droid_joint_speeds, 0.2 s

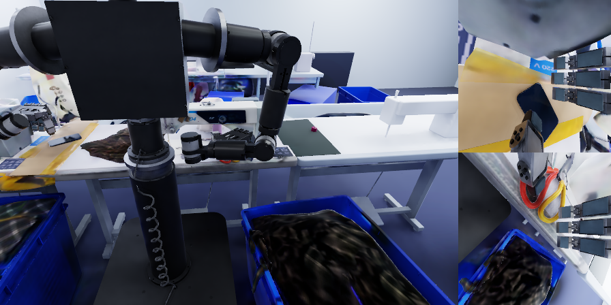R joints 91 -89 -142 -77 -87 119 93, 212 -312 17, 4 1 -100, -6 100 1, 57, tips -110 -60 134, -119 -124 132, -95 -144 135, -70 -162 128. L joints -77 -1 -34 102 61 -78 35, 473 623 76, 3 0 -100, 72 69 2, 49, tips -110 62 134, -112 118 134, -87 136 134, -65 157 127. Camera -812 -185 621, 87 -10 -49, -11 -99 0

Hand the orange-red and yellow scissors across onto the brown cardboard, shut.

[0.00, 0.00, 0.00, -0.05, -0.02, 0.00, -0.05, 0.36, 0.000, 0.020, 0.013, -0.051, -0.062, 0.012, -0.051, -0.066, 0.006, -0.048, -0.066, 0.005, 0.00, 0.00, 0.00, 0.00, 0.00, 0.00, 0.00, 0.58, 0.000, 0.000, 0.000, 0.000, 0.000, 0.000, 0.000, 0.000, 0.000, 0.000, 0.000, 0.000]
